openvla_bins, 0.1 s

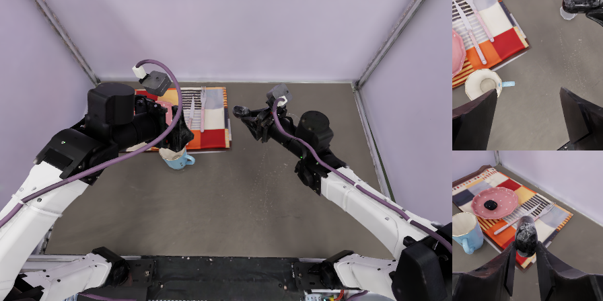R 61 -95 649, -71 -59 38, 70 -63 32, 25. L -122 -51 592, 50 -33 80, 86 30 -42, 79. Camera 801, 0 -45 -89

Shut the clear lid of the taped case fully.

132 124 133 121 135 126 29 117 129 131 129 121 125 229
